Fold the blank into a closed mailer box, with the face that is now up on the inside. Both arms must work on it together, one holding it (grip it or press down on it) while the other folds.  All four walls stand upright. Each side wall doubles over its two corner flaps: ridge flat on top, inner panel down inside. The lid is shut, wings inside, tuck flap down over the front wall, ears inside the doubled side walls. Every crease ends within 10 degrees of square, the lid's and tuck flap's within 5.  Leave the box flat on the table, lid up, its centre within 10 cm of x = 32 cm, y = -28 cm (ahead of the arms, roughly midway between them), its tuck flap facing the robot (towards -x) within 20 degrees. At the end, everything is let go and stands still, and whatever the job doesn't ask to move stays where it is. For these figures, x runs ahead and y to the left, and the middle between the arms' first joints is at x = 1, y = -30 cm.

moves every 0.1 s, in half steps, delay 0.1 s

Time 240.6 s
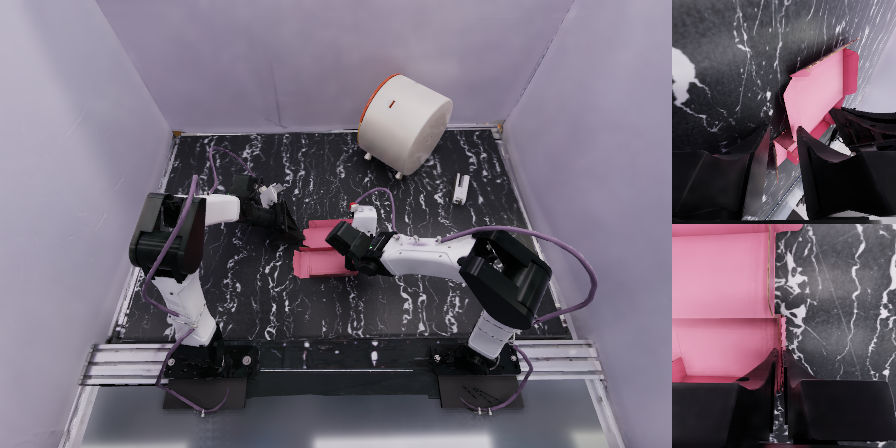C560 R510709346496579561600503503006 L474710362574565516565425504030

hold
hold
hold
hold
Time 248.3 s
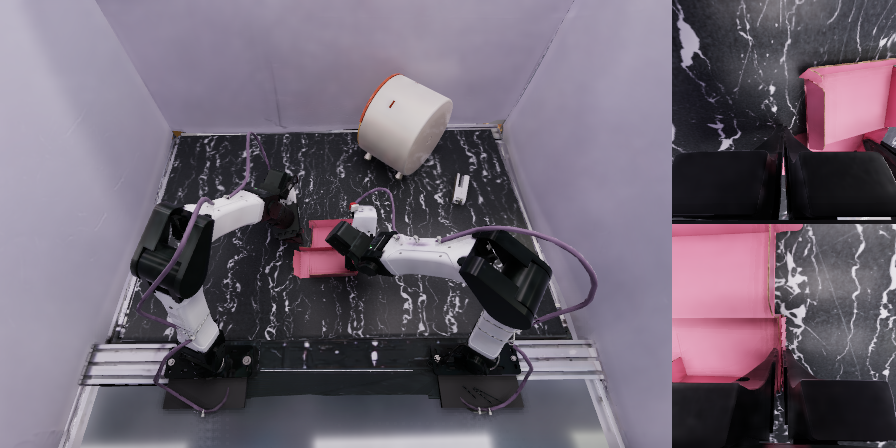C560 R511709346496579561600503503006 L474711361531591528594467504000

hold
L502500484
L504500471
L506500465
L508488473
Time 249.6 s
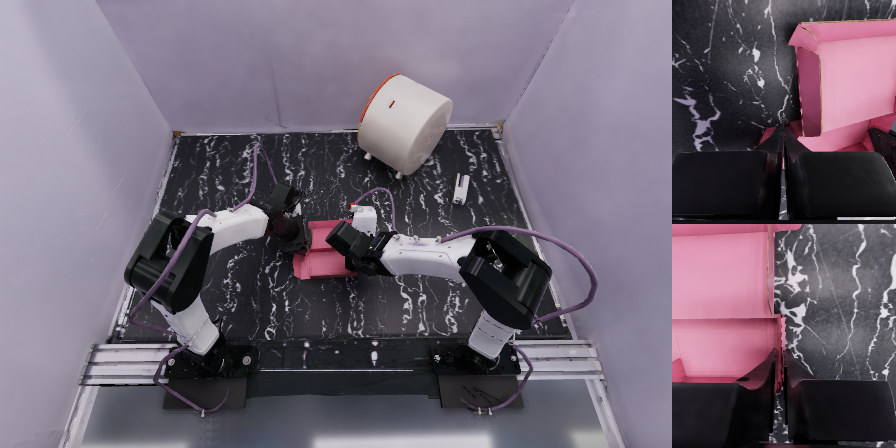C560 R511709345496580560600503503006 L478712352530591528594467504000

L501486476
L499486481
L499486488
L498486494
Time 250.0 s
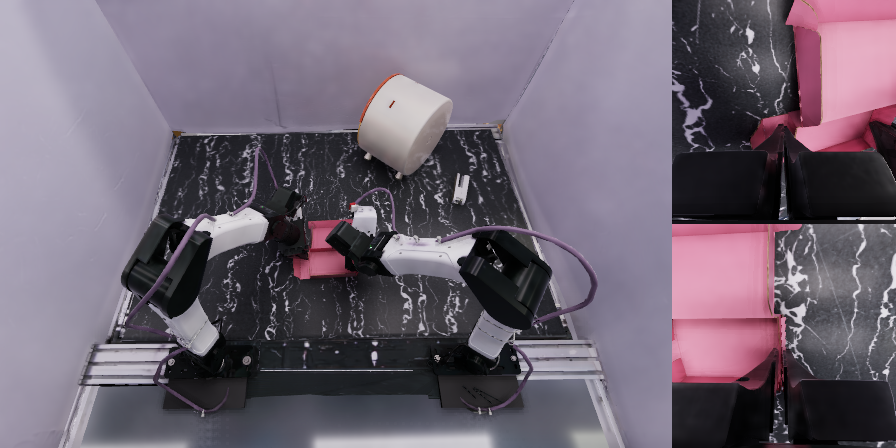C560 R511709345496580560600503503006 L478712350531591527594467504000

L497486495
L498486497
L499488498
L500494500
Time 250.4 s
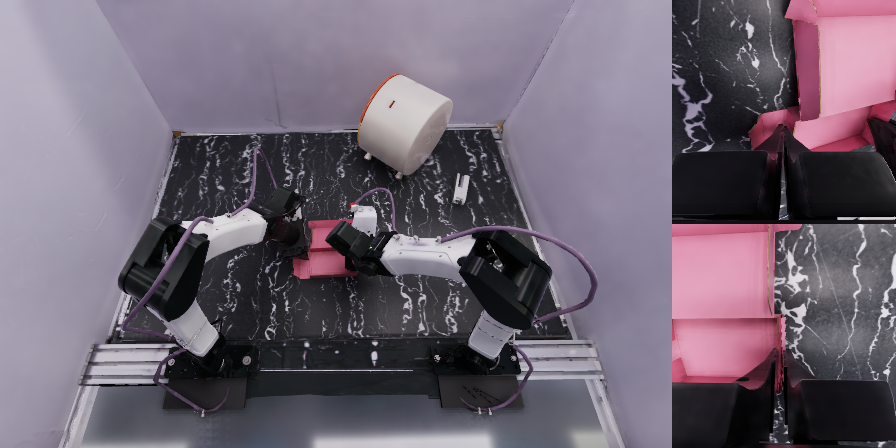C560 R510709345496580560600503503006 L478711349531591527594466504000

hold
hold
hold
hold
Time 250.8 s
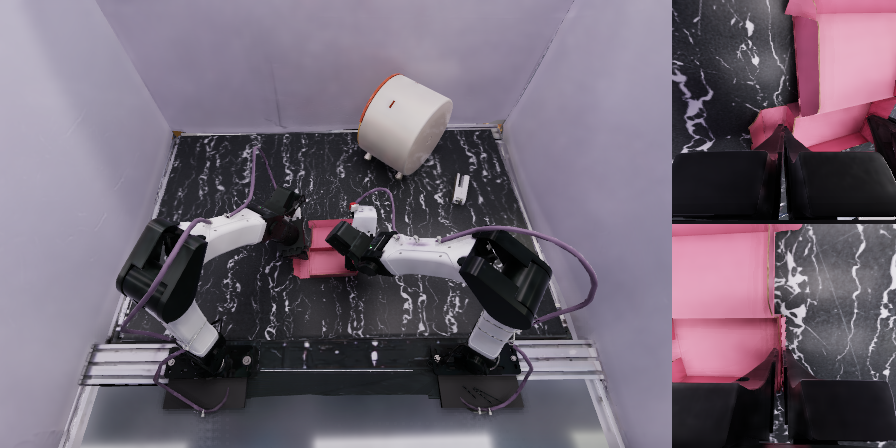C560 R511709346496579561600503503006 L478711349531591527594467504000

L503500501500498500500
L507500500500496500500
L506498501
L504498502
L493490500
L484482498
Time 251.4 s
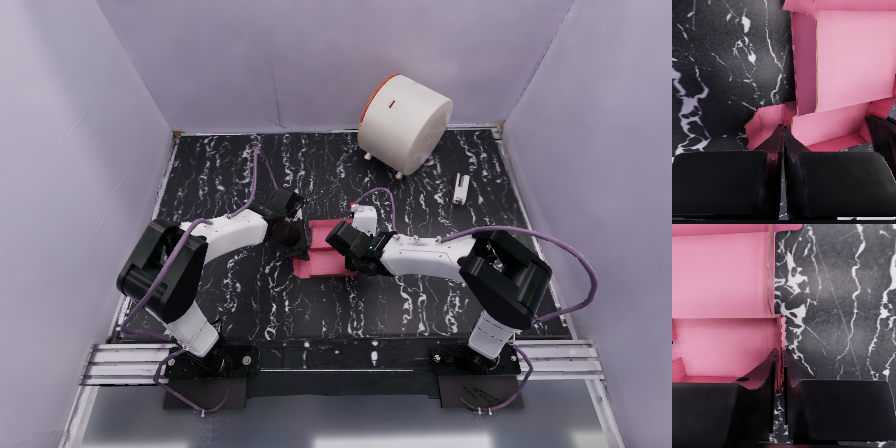C560 R510709346496579561600503503006 L479711348531591527594467505000

L483468497
L483456497
L485452496
L486448500
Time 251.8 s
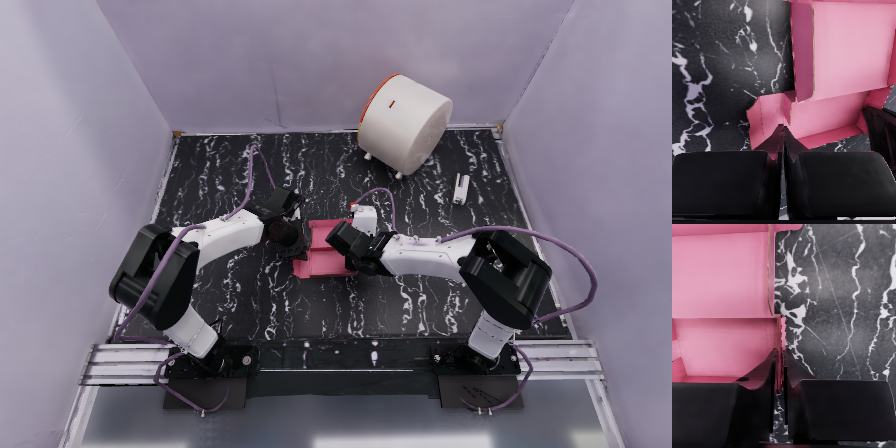C560 R510709346496579561600503503006 L477706346530591527594467506000

L483458504501500490514
L479470504501500480508
L474482501500502471513
L476494492498506465500
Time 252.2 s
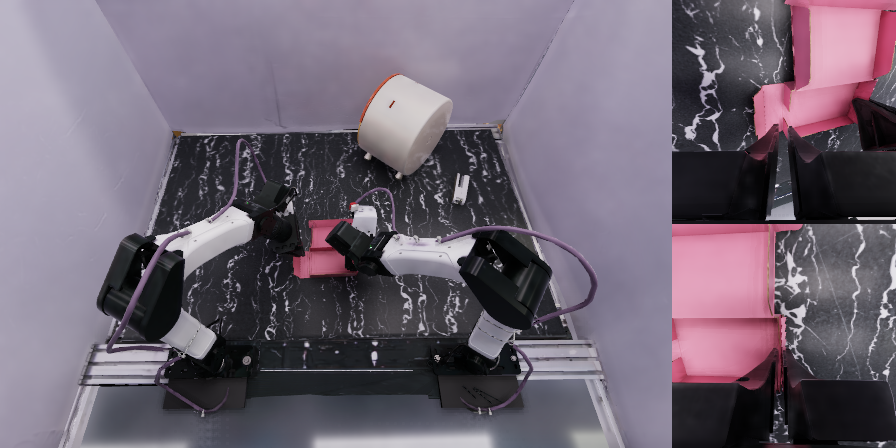C560 R510709346496579561600503503006 L473701347534590528592462509009

L484496491499510462512
L492492496504512459508
L494486499506514458512
L494484499507514457508
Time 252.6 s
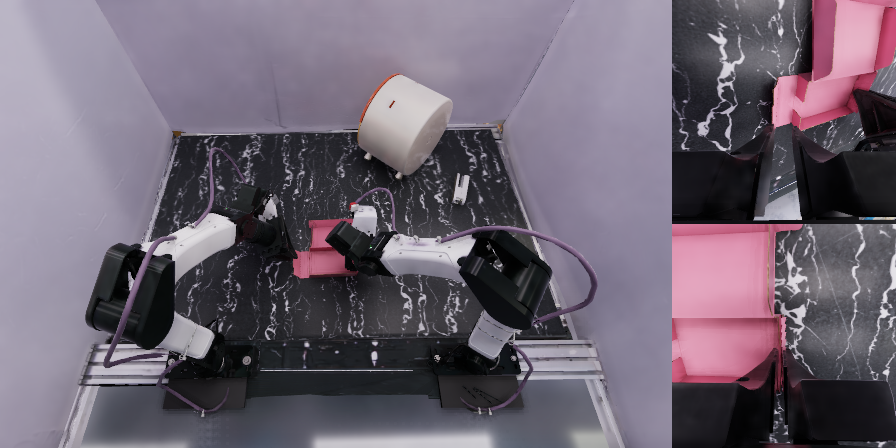C560 R510709346496579561600503503006 L469702344547585525585449512023

L501496502508512466506
L508508502511512476500
L514516503511512483500
L513514506509512489500
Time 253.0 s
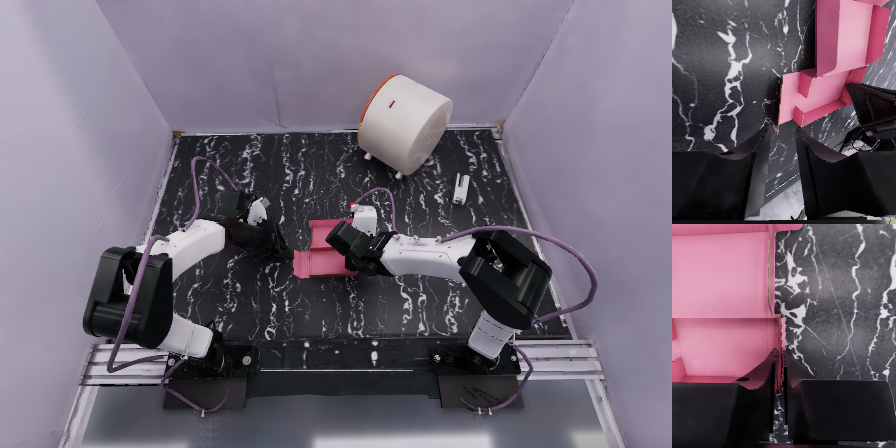C560 R510709346496579561600503503006 L467703344556579526579440512028

L513516508508510490500
L511520505504508492500
L510520501503508493500
L510520501503508493500
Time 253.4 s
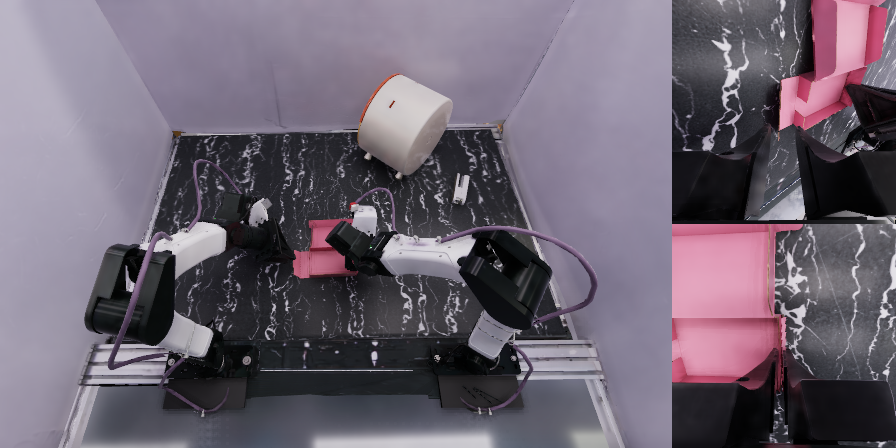C560 R510709346496579561600503503006 L467705345557577527578439510028

L511520502503508493500
L513520501503508493500
L512514499501508494500
L511508498503508493500
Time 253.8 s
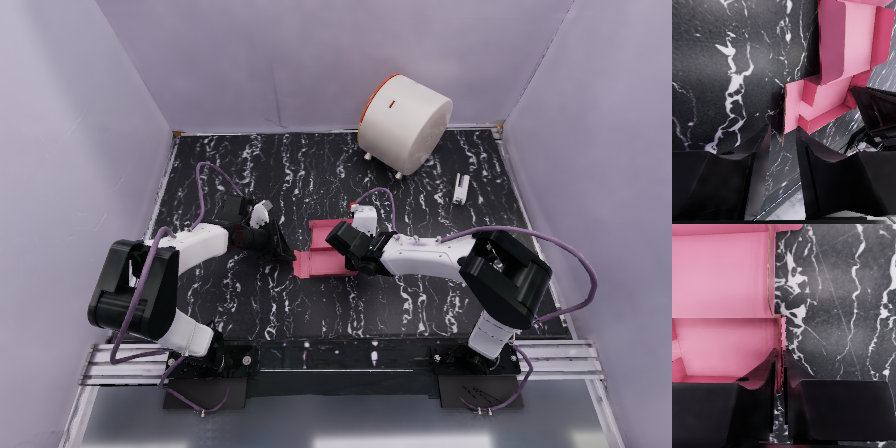C560 R510709346496579561600503503006 L468707345557577527578439509028

L509506499503506493500
L509506499501506494500
L508506497501506494500
L508504497501506494500
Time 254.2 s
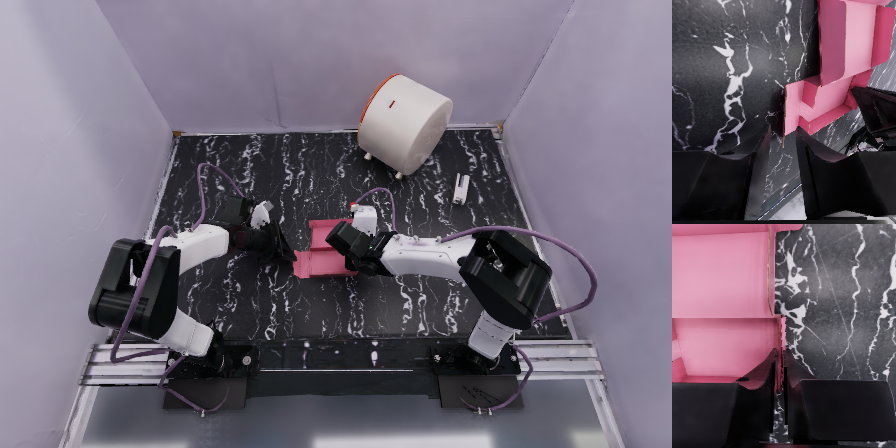C560 R510709346496579561600503503006 L468707345558577527578438508028

L506502498501506497500
hold
hold
hold
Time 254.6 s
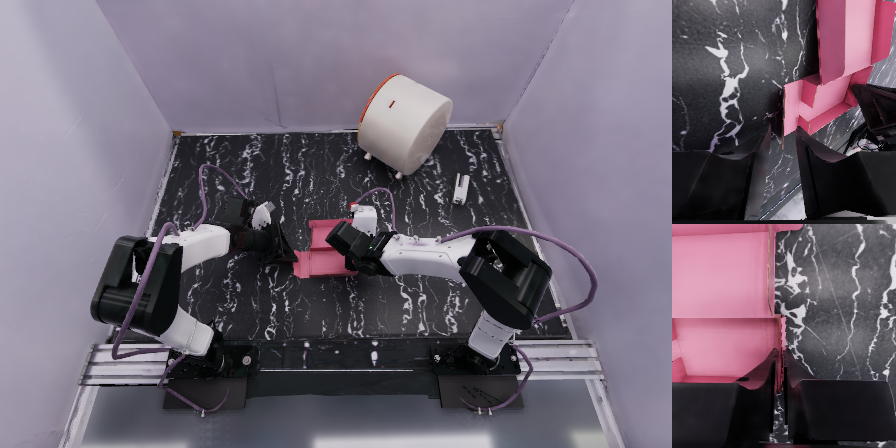C560 R510709346496579561600503503006 L469708345560576526577437506028

hold
hold
L504502502500498500490
L507508503500498500490
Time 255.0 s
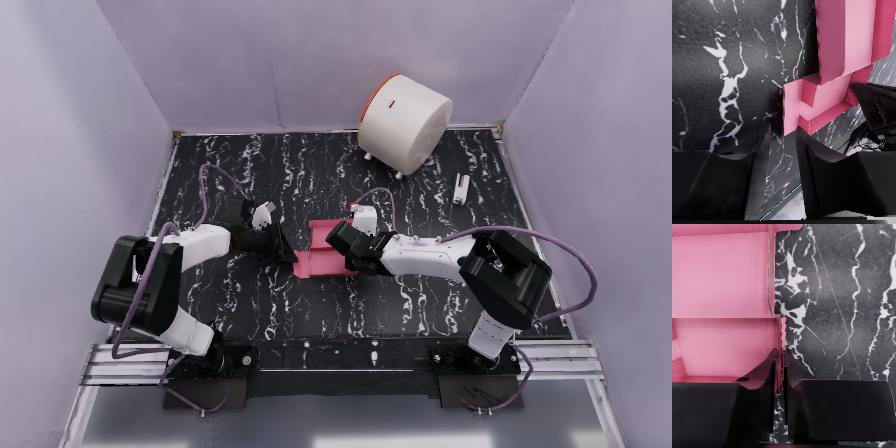C560 R510709346496579561600503503006 L469708345560576526577437506026

L507508503500498500493
L508512504500498500491
L507514503500496500492
L507514503498496501494
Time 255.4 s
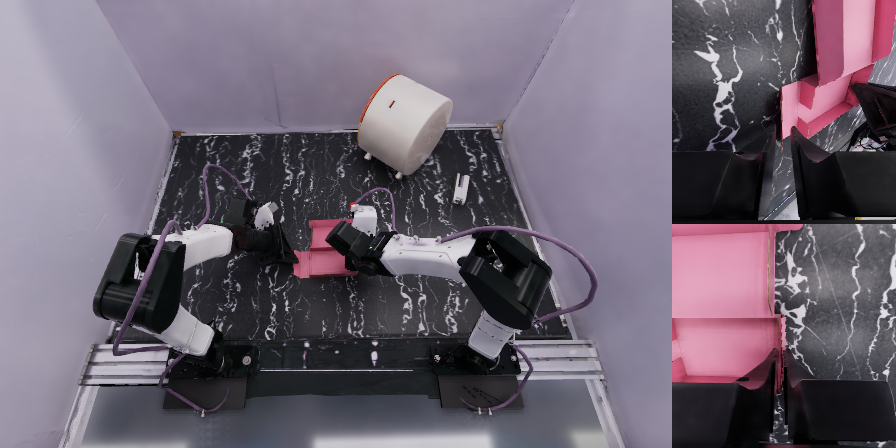C560 R510709346496579561600503503006 L471709345561575525577436504011

L503510501498494501489
L500508500498494501489
L497506499498492501495
L496506501498494501500
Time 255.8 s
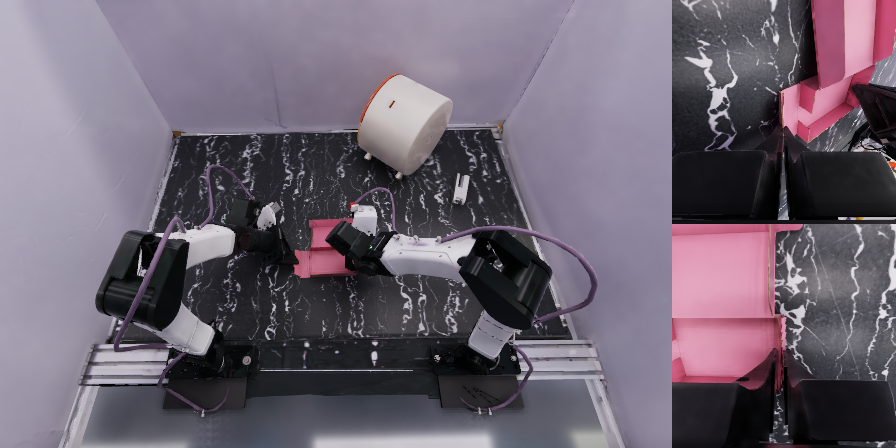C560 R511709346496579561600503503006 L472710345561575525577436503001

L496506501497494502500
L496504501497494502500
L496504501497494502500
L496504501497494502500
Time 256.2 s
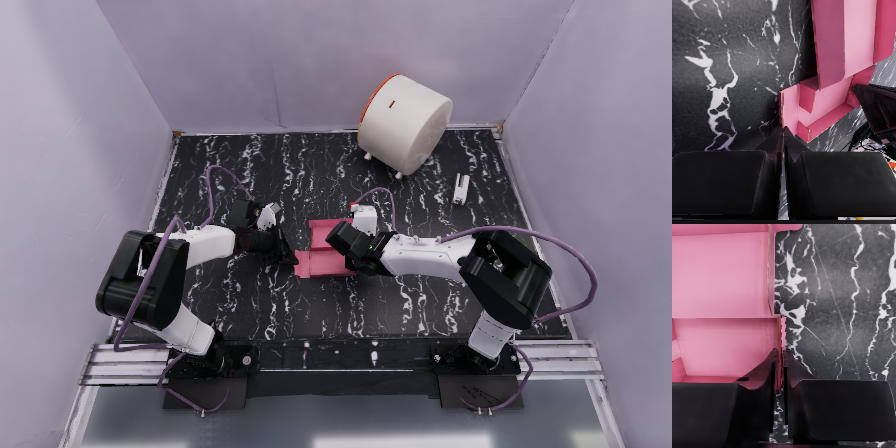C560 R511709346496579561600503503006 L472710345561575526577436504001

L496504501
L497502502
L497502502
L497502502
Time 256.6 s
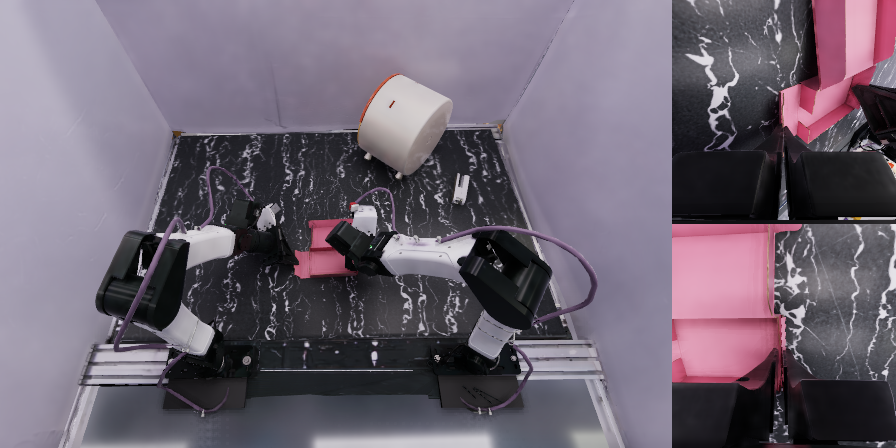C560 R511709346496579561600503503006 L472710345561575525577436505001

hold
hold
hold
hold
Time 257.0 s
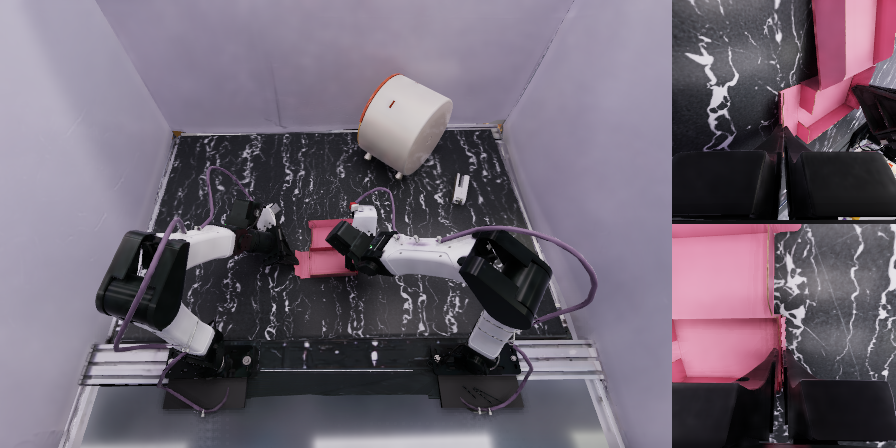C560 R511709346496579561600503503006 L472710345561575525576436505001

hold
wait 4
L500496500500500507500
L500490500500500514500
L500486500501500519500
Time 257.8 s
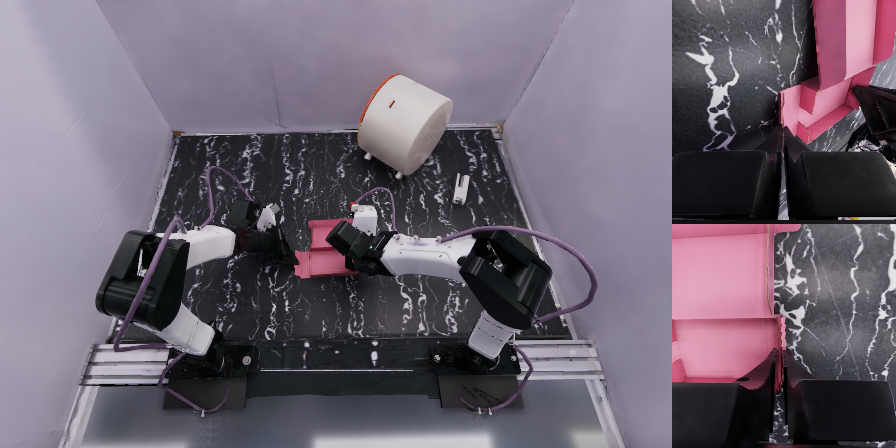C560 R511709346496579561600503503006 L472710345560576526577437506001

L500482500501500523500
L503480501500500522500
L503476501500500522500
L508472502499502520500
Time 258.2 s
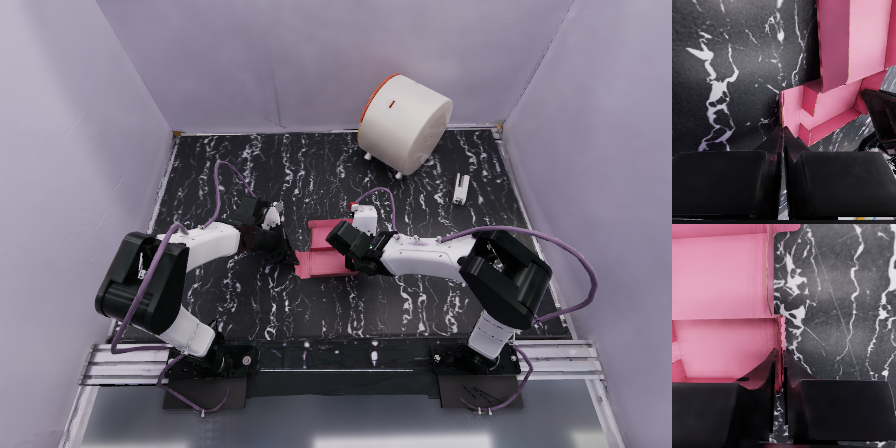C560 R511709346496579561600503503006 L472710345550583525585447507001

L511470502501502519500
L515466504499502517500
L518466505501502516500
L521468503501502516500
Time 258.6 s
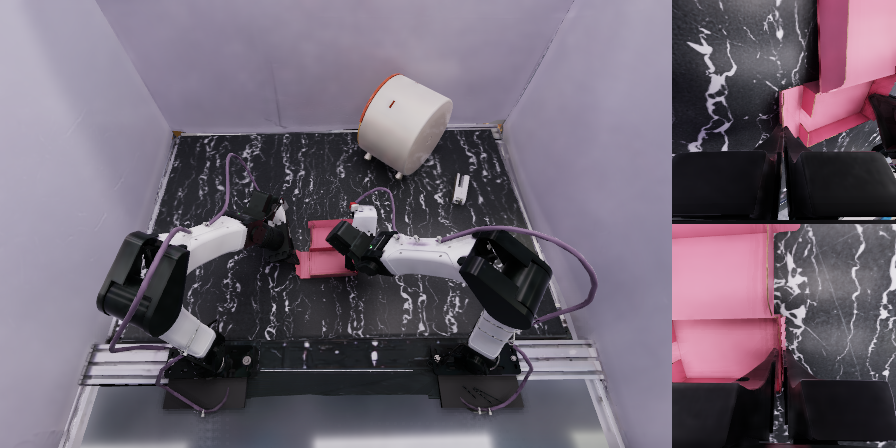C560 R511709346496579561600503503006 L473708344539589524591458507001

L522472504501502516500
L522476504499502517500
L522480504499502517500
L518486505498502511500
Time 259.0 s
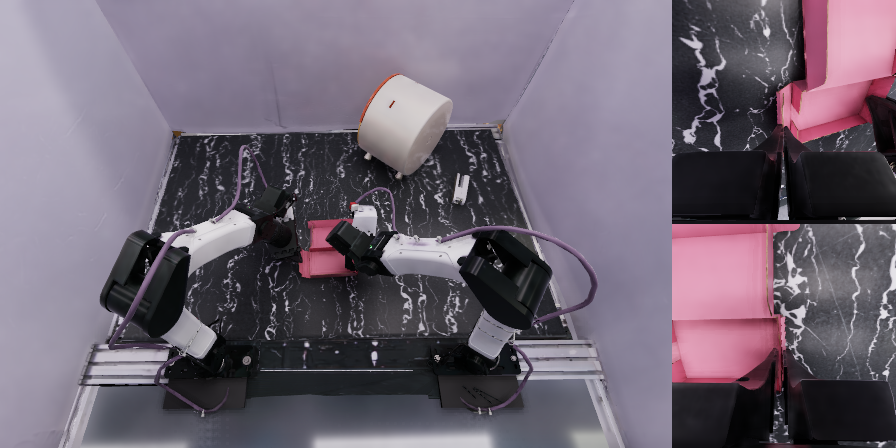C560 R511709346496579561600504503006 L475705345530592524594468507001

L518486505499502510500
L519486504499502513500
L519486504499502510500
L518486505
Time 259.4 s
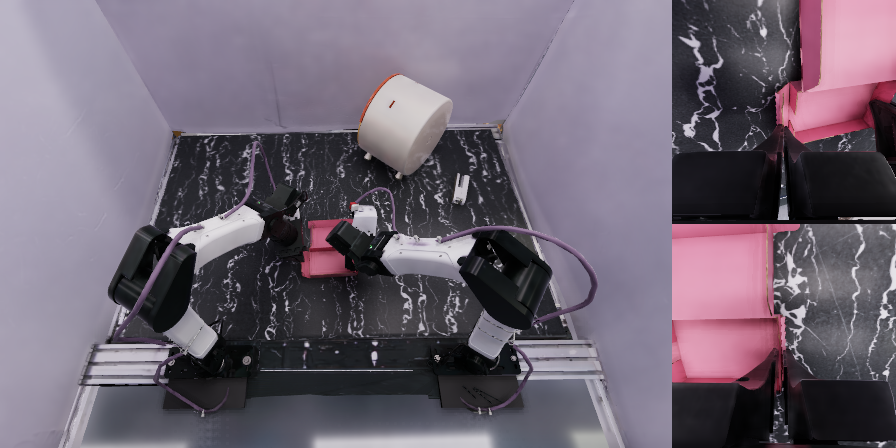C560 R511709346496579561600504503006 L477705345522594524597475507001

L509490503
L508490504
L511488505
L512488504
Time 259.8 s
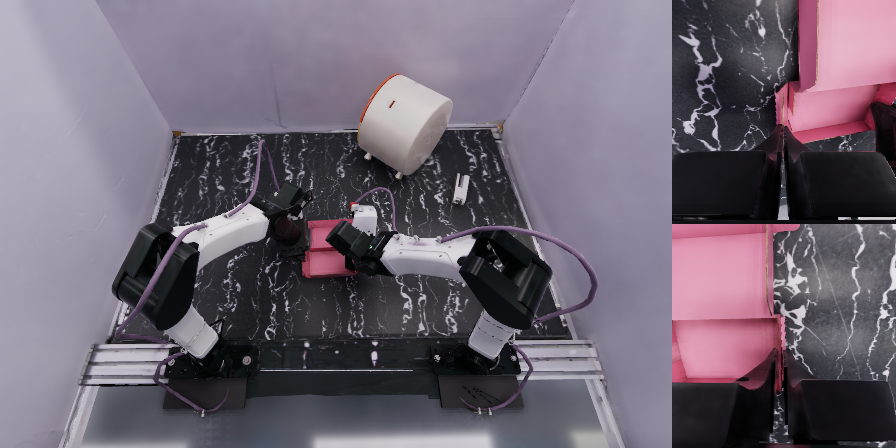C560 R511709346496579561600504503006 L476705345520595524597477507001

L512490504501502494500
L512492504501502494500
L509494503501502494500
L509494503
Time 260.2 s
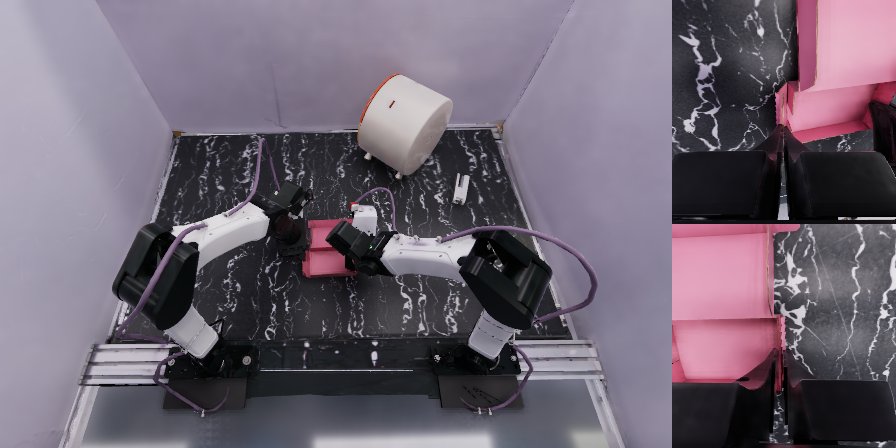C560 R511709346496579561600504503006 L477704345521595524597477507001

L507496503
L506498501
L504498502
L504498502
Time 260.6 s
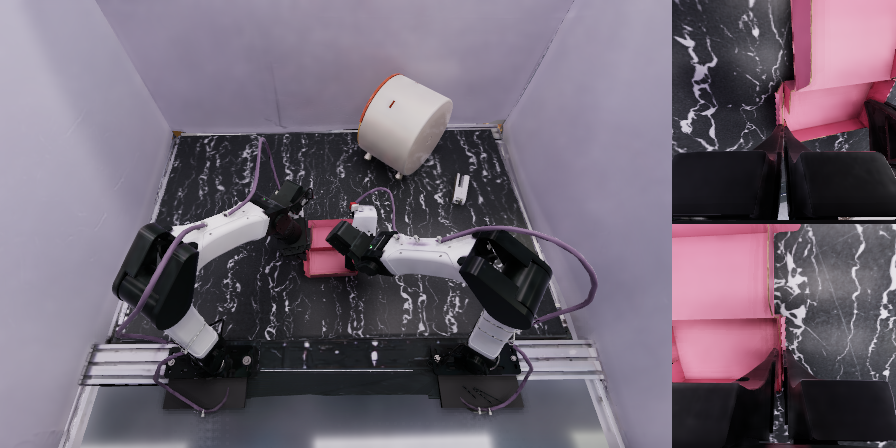C560 R511709346496579561600504503006 L478704345522595523597476507001

hold
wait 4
L501502502501500502500
L504502502501500504500
L506504501500500507500
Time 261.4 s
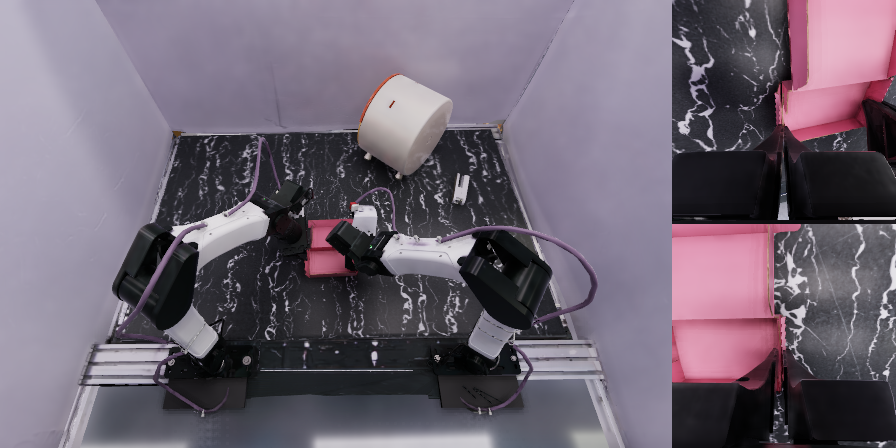C560 R511709346496579561600504503006 L478704345523594524597475506001

L503504501499500510500
L497508499499500510500
L493508497499498513500
L492508498497498514500
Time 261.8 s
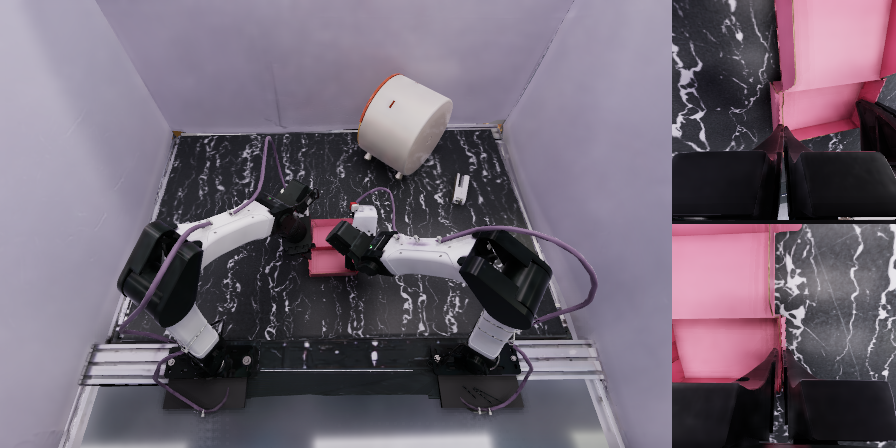C560 R511709346496579561600503502006 L481704346522594524597476505001

L493508497497498514500
L493508497497498514500
L491508497499498513500
L491506497497498514500
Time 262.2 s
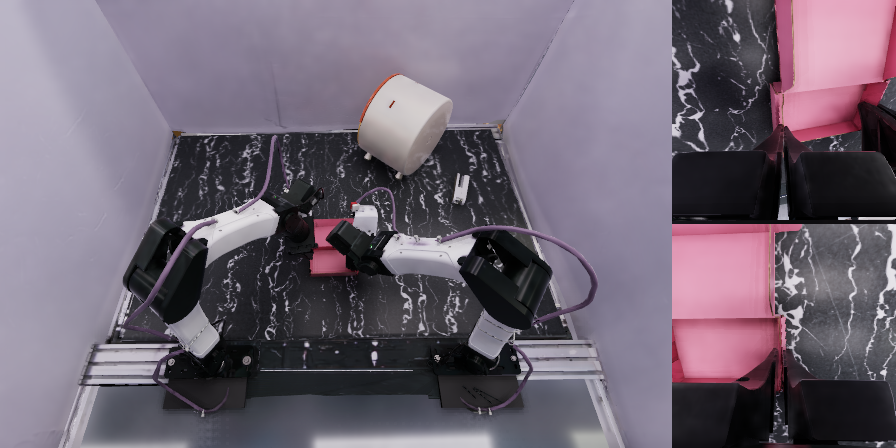C560 R511709346497579561600503502006 L482704346519595524598480505001

L492506496497498514500
L491506497499498513500
R496500501 L491506497498496508500
R496500501 L489504495499496506500
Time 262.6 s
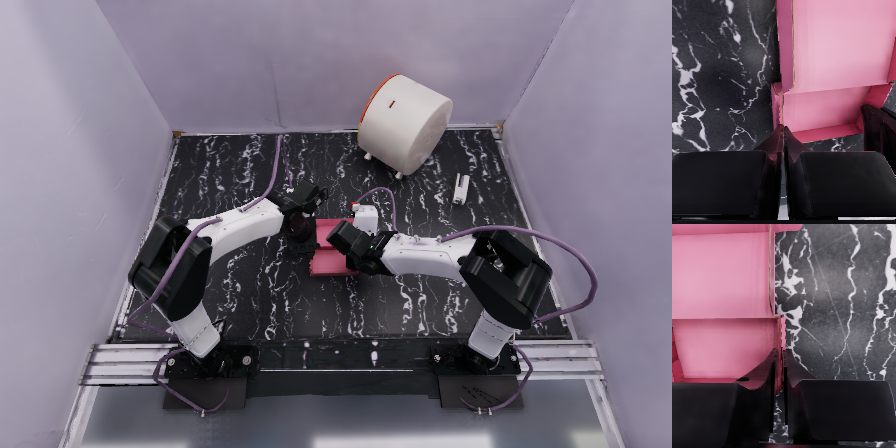C560 R511709346497579561600503502006 L482704346516596524598483505001

R496498501 L489504495499496506500
R496500501 L489504495499498506500
R496500501 L491504497499498506500
L491504497499498506500
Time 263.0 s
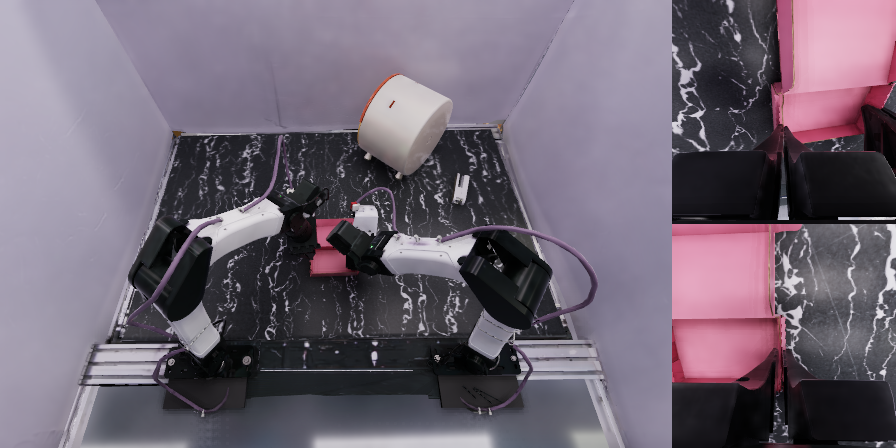C560 R511709346497579561600503502006 L482704346515596524598483505001

L491504497
L493504497
L496502498
L496502498
